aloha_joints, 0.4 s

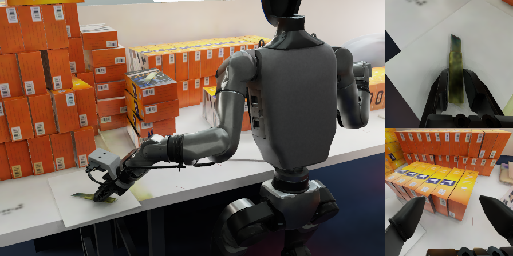R joints -3 -24 -62 -37 6 57 77, 229 -285 185, 90 33 -28, 33 -94 -6, 82. L joints 25 26 56 5 -38 39 -10, 62 468 15, 47 53 -71, 74 -67 -1, 21. Camera -752 578 538, 84 -37 -40, -40 -92 0
[0.435, 0.459, 0.971, 0.089, -0.666, 0.683, -0.167, 0.26, -0.049, -0.419, -1.075, -0.640, 0.104, 0.997, 1.352, 1.00]

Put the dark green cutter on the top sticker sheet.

[0.509, 0.496, 1.095, -0.121, -0.799, 0.925, -0.107, 0.00, -0.049, -0.419, -1.075, -0.640, 0.104, 0.997, 1.352, 1.00]
